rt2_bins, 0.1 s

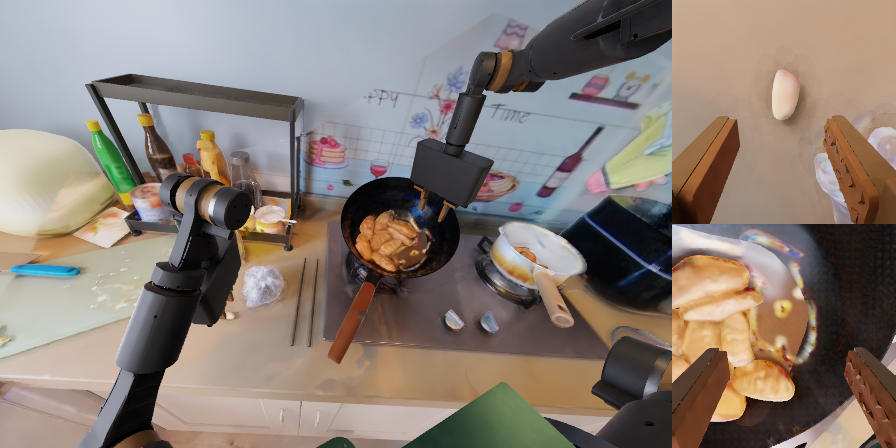R 478 -435 214, -4 -11 -99, -97 -24 6, 45. L 483 43 50, -1 -1 -100, 92 -40 0, 32. Base. Head -24 42. Camera 183 -20 513, 67 -37 -64, -39 -91 12

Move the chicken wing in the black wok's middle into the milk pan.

0 134 135 115 125 129 130 97 129 129 129 129 127 129 143 128 128 128 128 128
